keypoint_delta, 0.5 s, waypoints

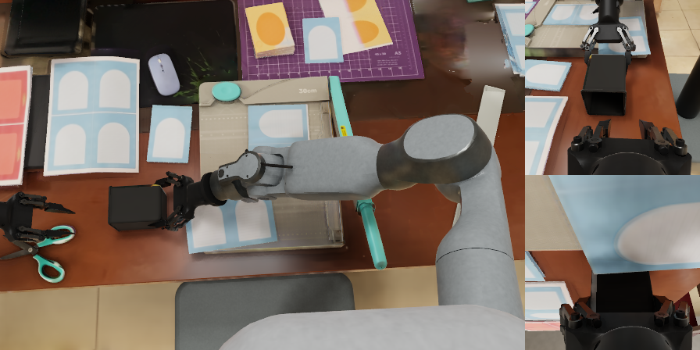R -245 1041 265, -83 56 -6, 7 0 -100, 82. L -394 977 216, 68 73 5, 7 0 -100, 43. Camera 1088, 0 95 31, 100 0 0

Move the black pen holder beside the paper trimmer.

R498501501502499459496499541 L500500500500500504501500495
